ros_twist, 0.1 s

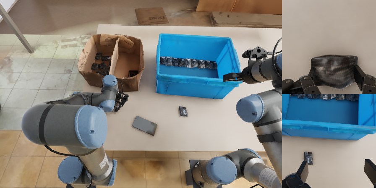R 369 -411 417, 46 1 -89, 1 -100 0, 88. L 422 199 23, 1 0 -100, -90 43 -1, 61. Camera -99 43 1022, 53 -2 -85, 0 -100 2

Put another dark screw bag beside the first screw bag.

right_twist: {linear: {x: 0.000, y: 0.000, z: 0.000}, angular: {x: 0.00, y: 0.00, z: 0.00}}
right_gripper: {position: 0.088}
left_twist: {linear: {x: -0.003, y: -0.132, z: 0.130}, angular: {x: -0.02, y: 0.01, z: 0.15}}
left_gripper: {position: 0.044}
